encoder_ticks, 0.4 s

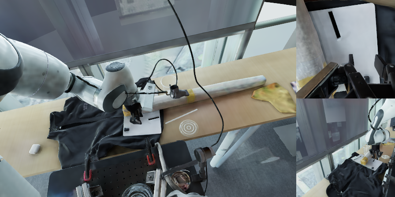R joints 35 44 -38 -127 51 152 -117, 494 -98 95, -6 -8 -99, -96 27 4, 40. Camera 44 -160 829, 61 0 -79, -16 -98 -12
2450,2548,1614,606,2626,3779,715,40

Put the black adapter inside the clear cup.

2441,2514,1723,581,2709,3846,679,40
